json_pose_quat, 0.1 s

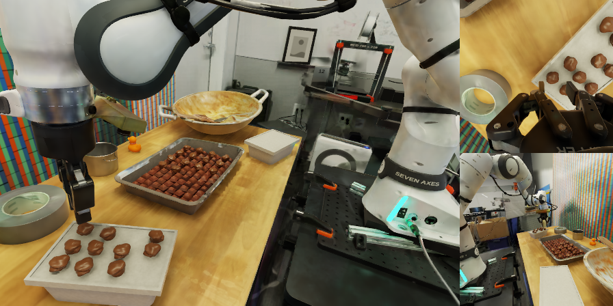R 547 446 113, 0 1 -100, -92 40 1, 37. Camera 194 665 417, 34 -83 -44, -90 -42 11
{"arm": {"position": [0.547, 0.446, 0.113], "rotation": [0.000, 0.547, -0.837, -0.003], "gripper": 0.037}}

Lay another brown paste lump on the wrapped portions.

{"arm": {"position": [0.547, 0.447, 0.112], "rotation": [0.000, 0.550, -0.835, -0.004], "gripper": 0.036}}
